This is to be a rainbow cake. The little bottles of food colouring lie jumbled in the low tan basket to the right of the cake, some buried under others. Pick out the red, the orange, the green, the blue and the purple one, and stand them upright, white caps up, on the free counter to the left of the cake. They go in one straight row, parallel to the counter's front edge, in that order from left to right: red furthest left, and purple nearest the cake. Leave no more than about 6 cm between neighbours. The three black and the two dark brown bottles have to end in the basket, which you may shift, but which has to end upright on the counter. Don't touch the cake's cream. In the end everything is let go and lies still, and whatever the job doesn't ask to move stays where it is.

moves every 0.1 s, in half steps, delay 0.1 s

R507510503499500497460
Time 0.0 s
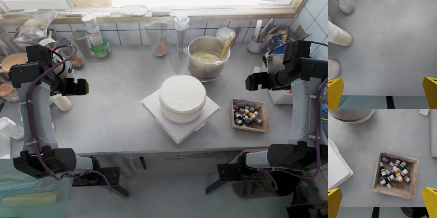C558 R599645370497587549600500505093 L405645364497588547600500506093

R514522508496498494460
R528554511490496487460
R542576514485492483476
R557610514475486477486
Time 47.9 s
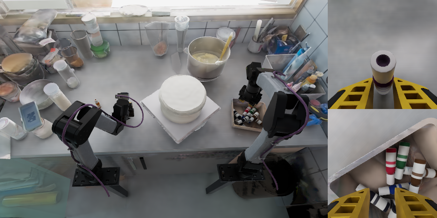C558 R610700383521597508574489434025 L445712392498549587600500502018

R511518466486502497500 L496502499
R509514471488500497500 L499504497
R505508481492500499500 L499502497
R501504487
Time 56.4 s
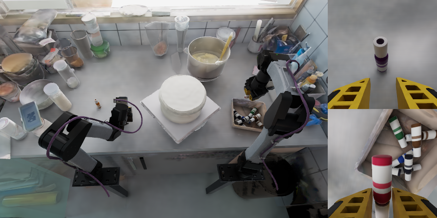C558 R606682382502600504532503405019 L445708382498551586600501501027

R475480486490518505490 L497488501505496498500
R484488487490510503490 L500494500
R485492488490506503490
R487492490493504502490 L501496503
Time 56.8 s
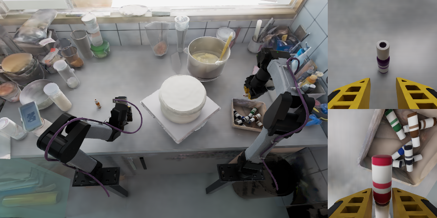C558 R604680381500600503524503403019 L445707382497550587600501503027

R486492492493502502490 L501496503
R488492493493502502490 L501496503
R492494493 L501496503
R498498493 L501496503
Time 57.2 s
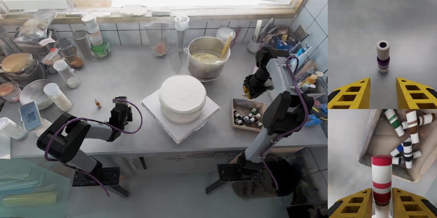C558 R603679381500600501523501403019 L445707382497550587600501503027

R500500496 L501496503
L501496503
L501496503
L501496503
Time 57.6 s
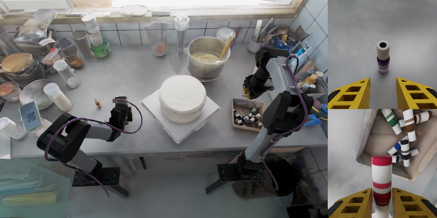C558 R602679380499600499522499403019 L445707382497550587600501503027

hold
R493486502505496498490 L503496499500502496500
R485474500510494495490 L504494495497502492500
R456446502524490494490 L506482491495500481500
R435418502535486492490 L508478486489500472500
R401388500552484494490 L509466476484500459500
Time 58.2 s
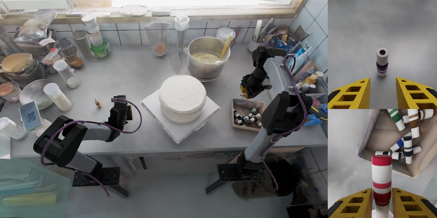C558 R597677380500600501527501404019 L445703382499547588600495504027

R384374500563482497490 L512458470481498450500
R366382501566484502490 L514438465479494438500
R360394507567488509490 L520426460479494432500
R352414515564490518490 L522422450476494429500
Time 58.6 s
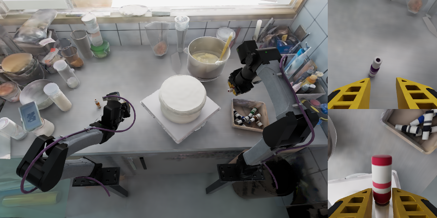C558 R575661376497597524541524412019 L446690379508545589595469507027

R346424519561494524490 L521426442473494427500
R340436519557494531490 L523430436468494427514
R333444516555496536490 L524430434468494427514
R328448517550496541490 L526432433466496427507
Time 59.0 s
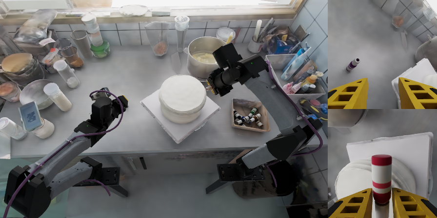C558 R547653374483588543548546425019 L448672372521541589575435512036

R324446517550496548490 L529432432465498424500
R321446518546496552490 L534436434463502423500
R317452519541494555490 L538436435463504423500
R308462518534492556490 L540444442463506423500
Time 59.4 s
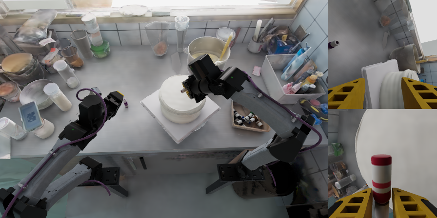C558 R519649369463576553545565439019 L450658364533537587544413521040

R305466514529490557490 L541448450461508423500
R305468510525490557490 L541458462462508427500
R307464506522488558490 L539462472463508430500
R326460505519490555490 L533472481468508440500
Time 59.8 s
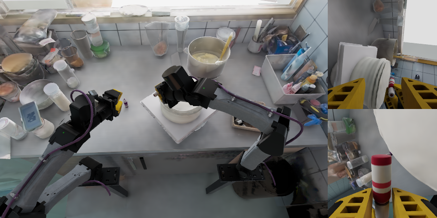C558 R490653366445565553538576447019 L455649358546533582509406532040

R343448505519490555490 L527478487470508450500
R383438508517494550490 L520482493478506463500
R413436509514496542490 L514484497483504472500
R444436510512498535490 L512482496490504481500
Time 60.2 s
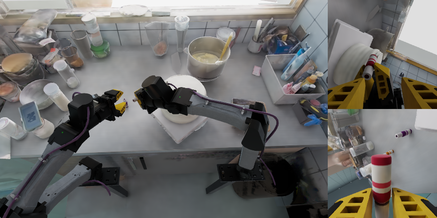C558 R470658365435557550531581450019 L458648356553532578488411544040

R463438511512500528490 L509482499496504488500
R474442511511500526490 L509482499498506493500
R477444510512500524490 L509482499501506496500
R477446510513500522490 L509482499501506496500
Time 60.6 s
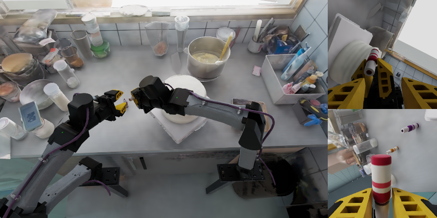C558 R467657365432554550528582450019 L458648356554532578483414547040

R477448508513500522490 L507480498501506496500
R479452509512500520490 L507482498501506496500
R484458507509500516490 L506488500
R489466506508500514490 L504498500
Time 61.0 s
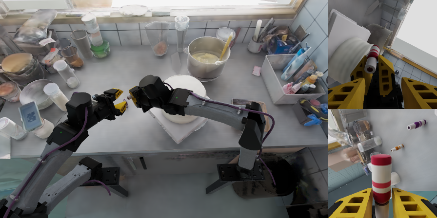C558 R465654365430549551524584452019 L458645356556530577482413547040

R493476506505500509490 L502502501
R497486503504500506490
R499494502
hold
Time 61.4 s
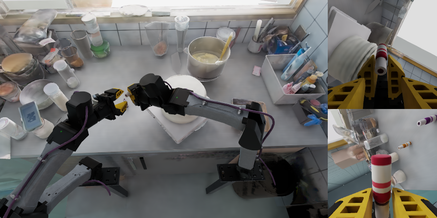C558 R463650366427544552520587454019 L459645356558530576482414547040

hold
R504504500
R504504500
R504504500
R504504500
R504504500
R504504500
R504504500
R503504499 L504498506504502500500
R503504499 L509494514508504497500
R503504499 L518502526510504495500
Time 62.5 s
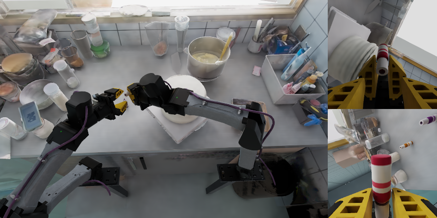C558 R463650366427543553519587455019 L459645356557530576482414547040

R503504499 L524508537512506496500
R503504499 L524520533507504498500
L518532524
L512524513
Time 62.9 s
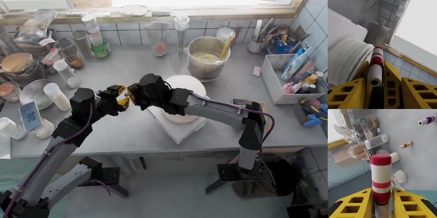C558 R463650366427544552520587455019 L461646361558528576481413546040

L508520507
L507514503
L506514502
L506516502
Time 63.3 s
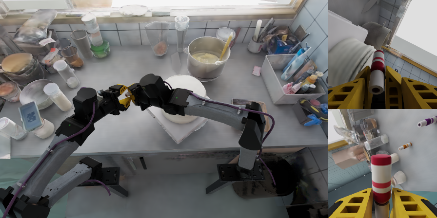C558 R464651366428544553520587455019 L462647362558527576481413545040

L506518502
L506516500
R499496497 L504512500
R499496497 L503506499499502502467
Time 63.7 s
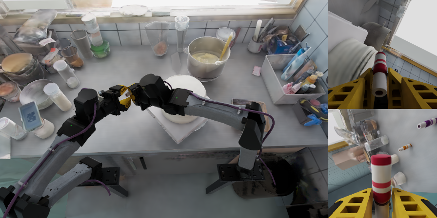C558 R464651367429544554520587455019 L462648363558526577481412544040

R497496497 L501504498497502501467
R497496497 L501504498497502501485
R498500495 L500500500500500500493
R498500495 L501500498500502500493
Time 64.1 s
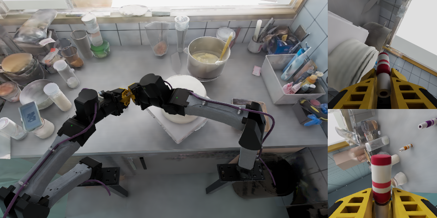C558 R464650367428544554519587455019 L462649363559527576482412545015

R498500495 L501500498500502500493
R498500495
R498498495
R498498495
R498500495
R498500495
R497500497
R499500497
R499500497
R499500497
R499500497
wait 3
R499500497500498500520
R499500497500498500520
R498500499500500500515
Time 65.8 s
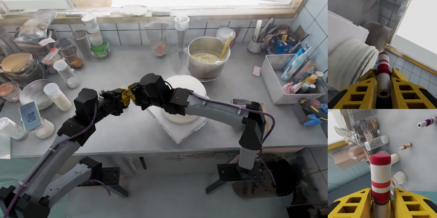C558 R464650366427544552520587454030 L463649362560527575483412545015

R503498508503506499500 L494500504497494501490
R503498508503506499500 L493500506497494501490
R503498508503506499500 L493500506498494499490
R516500504502508494500 L487504501497496501490
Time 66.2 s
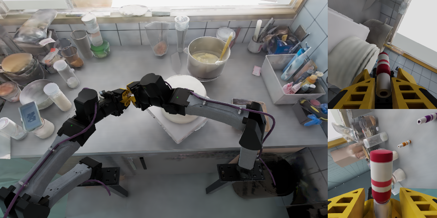C558 R463650366426544551520586454037 L463649362561527575483412545015

R527500502503510493500 L482510497494500504490
R565500498505514483500 L457520500489500513490
R601500499508520473500 L432524504487500523490
R652508508512526458500 L396518513487498538490
R681514515514530448500 L379508517489500549490
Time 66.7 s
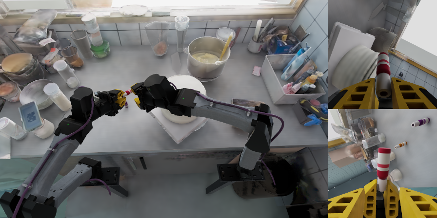C558 R471648362429547552524586455037 L454653364556535575487414550015

R700526522513530439500 L363510522487504561490
R708534528511530433500 L358522522481508572490
R713542536505530431500 L358540517471516581490
R716548535502528430500 L357550513464524587490
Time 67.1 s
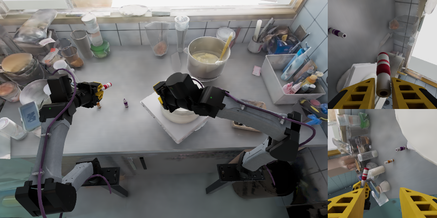C558 R496644361443556561538583459037 L429653372537554576509417555015

R714550530497524430490 L365560505456534590490
R712552525495520431490 L366566501449540592490
R709552521489518434494 L385580498437552585490
R706552518487516435500 L395588493428558579490
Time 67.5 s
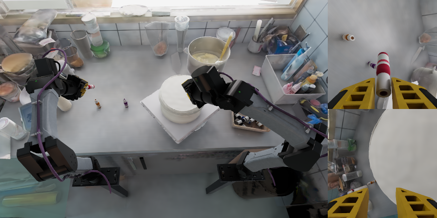C558 R526645365465566566552573455028 L408661379519579559547440565015

R702556517482512437500 L417594491423564564490
R694560514476508439500 L432596486419568552490
R689566511471506442500 L453592488425564537490
R682570511468504445500 L470590495434560526490
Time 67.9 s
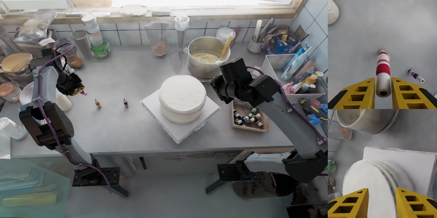C558 R557648371488575566563557447028 L395675386506596527579478558015

R678578512465500446500 L484584496449546516490
R675582513462500449500 L489578502461534511490
R669598512457498451500 L492570499474520507490
R663612517452498453500 L492568499479510505490
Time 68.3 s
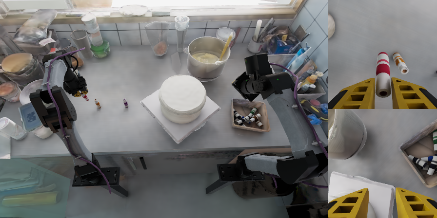C558 R585655374510582557569535437028 L393690391504600506591494541015

R648636517446496457500 L494560500483504504490
R638644522448496463500 L493562502483502504490
R617652520452496468500 L496556494483502504490
R603654517455498472500 L496546488483502504490
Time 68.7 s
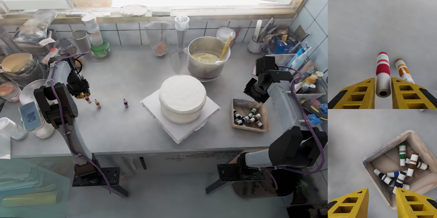C558 R606675377523591534574507433028 L393698393504600501592495538015

R580638510463500479500 L496530483485500505490
R566620502469502481500 L497522481486500503490
R552586493478504485500 L497520480486500503490
R543562484483506489500 L497520480486500503490
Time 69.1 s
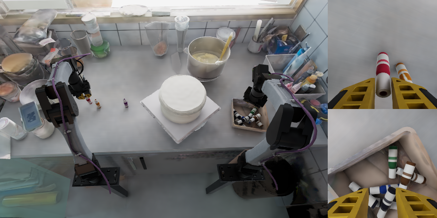C558 R614695379527594519576491436028 L393700394504600501592496538015

R537538482487506489500 L497520480486500503490
R533530481487508489500 L497520480486500503490
R530528479487508490500 L497518480488500504490
R530528479487508490500 L499510480489500502490
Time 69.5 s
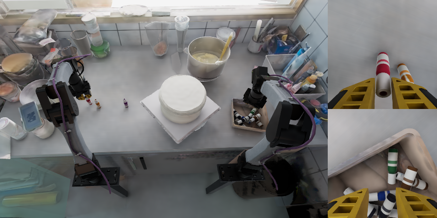C558 R615698380528594519577490437028 L392702393504600499592497538015

R528528477485508490500 L500504483493500502490
R528528477484510492500 L501500487
R526524478486508492500 L503500488
R517514483491506494500 L503496493
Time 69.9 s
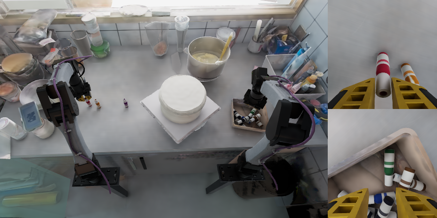C558 R617700379530594515576486436028 L392703392502600496593499538015

R509504488495504496500 L502496494
R502500494 L501496496
L501496498
hold
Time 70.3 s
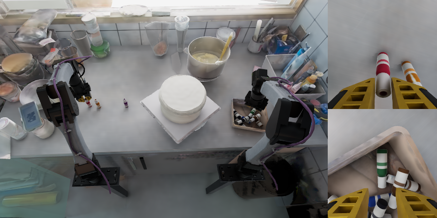C558 R619701377533594512574482435028 L392703391503600495593500538015

hold
hold
hold
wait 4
R502510507 L500500504
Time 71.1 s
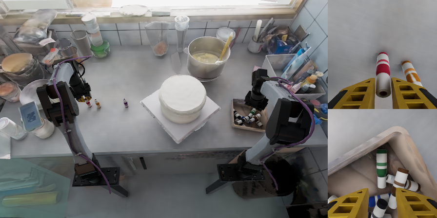C558 R619701377533594512574482435028 L392704391503600494593500538015

R505518510501500503500 L500502506
R512540513499502504500 L500508506
R518554514496502505500 L502514505
R519554512496502505500 L501516503
R514546508496500505500 L501516503
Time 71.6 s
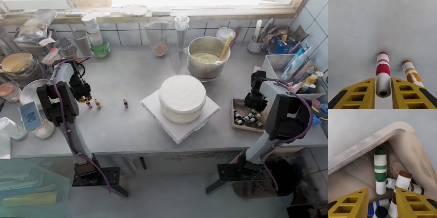C558 R621707377532594506573480434028 L392704390503600493593500538015

R506526507 L500510511
R501514509 L500510511
R499508508505496504500 L500510511
R499506508505496504500 L500508511
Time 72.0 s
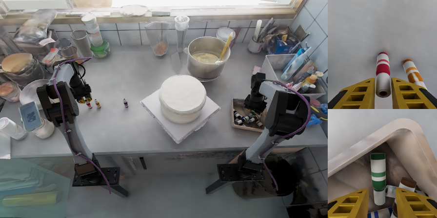C558 R623711377532595504572479433028 L392705389503600493593500538015

R500508506503496503500 L500508511
R500506506 L500508511
R499506504 L499508513
R499504504 L500508511
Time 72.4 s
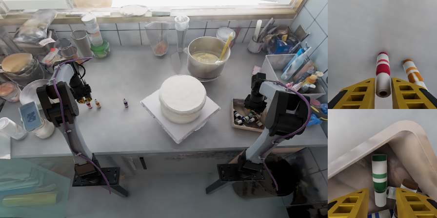C558 R623711377531595505572480434028 L393705389503600493593500538015

L499508508
L499508508
L499508508
L499508508
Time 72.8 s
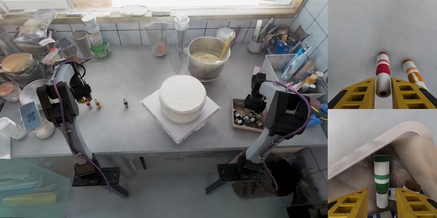C558 R622712378530595506573481435028 L393705389503600493593500538015

L499508508
L499508508
L499508508
L499508508
L499508508
L499508508
R501502503503500499500 L499508508
R502506505 L499508508
R506512507 L499508508
R507518505 L499508508
R507524503 L499508508
R507524503 L499508508
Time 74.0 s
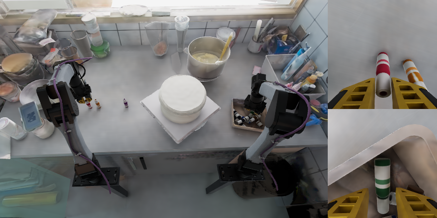C558 R623714378530595506573481434028 L393705389503600493593500538015

R506520502 L499508508
R504516500500500500500 L499508508
R501510498 L500508506
R501506498 L499508508
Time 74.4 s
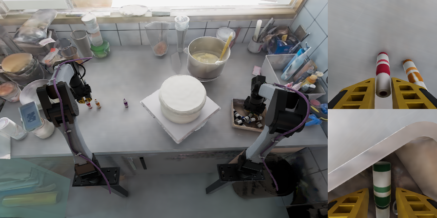C558 R624717378530595506573481434028 L393705389503600493593500538015

L499508508
L499508508
L499508508
L499508508
L499508508
L499508508
L499508508
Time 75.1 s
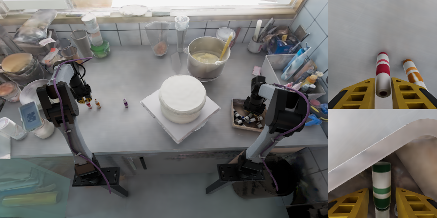C558 R624717378530595506573481434028 L393705389503600493593500538015

L499508508
L499508508
L499508508
L499508508
R497500501500500500479 L499508508502500501514
R499500502500500500479 L499508508502500501512
R500500500500500500489 L500506506502498501509
R498500499500500500489
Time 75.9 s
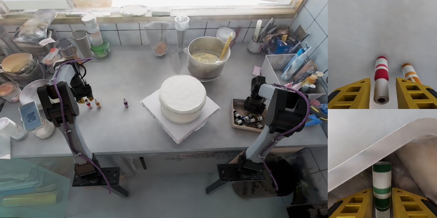C558 R624717378530595506573481434019 L393706391502600496593500537026

R500500500500500500489 L498496495
R500500500 L498496495
R497494497497500501490 L500488489494498498500
R495488491 L500480485493500497500
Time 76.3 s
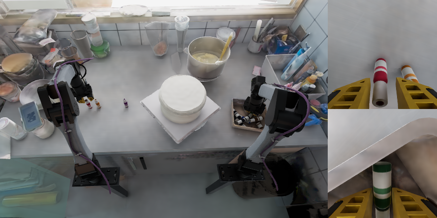C558 R624717378530595506573481434019 L393706392502600496593500538026

R490472487495500502490 L502460484493500497500
R485456483495500502490 L502440484493500497500
R476428480494506509490 L501428487494500498500
R468402479497512514490 L501424486494500498500
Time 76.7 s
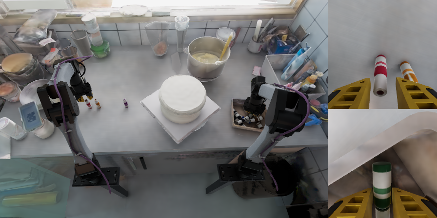C558 R624717377529596503573480435019 L393702392502600496593500538026

R458374488502532522490 L501440486494500498500
R445362487503546531490 L503454486494500498500
R423360487501564537490 L502474484494500498500
R406362483497576542490 L502484484494500500500
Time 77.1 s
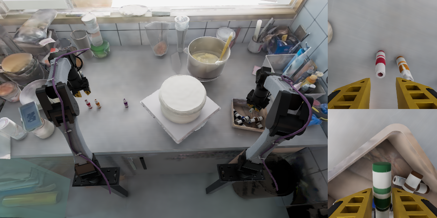C558 R620702379520598503565489424019 L392694393501600498593500538026

R398378482494574536490 L501488486494500498500
R400398482491568533490 L501488486
R419434481488554525490 L501488487
R441456486489542517490 L503488488
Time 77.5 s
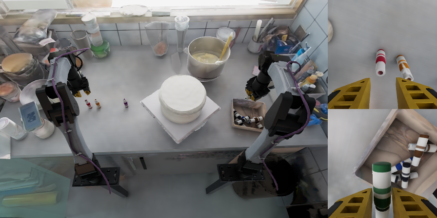C558 R608683382505600505539502408019 L392694393502600497593500538026

R464476482489528511490 L502488490
R475482482491518507490 L500492494
R483484483492510503490 L501494496
R484484485495506502490 L500496500
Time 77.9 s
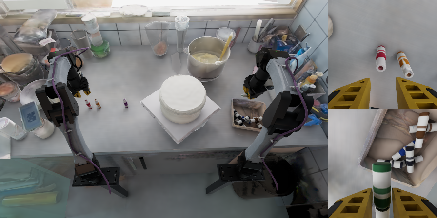C558 R604681382501600502526502404019 L393693391502600495593500538026

R485484488495504502490
R485484488
R488486491
R493494491
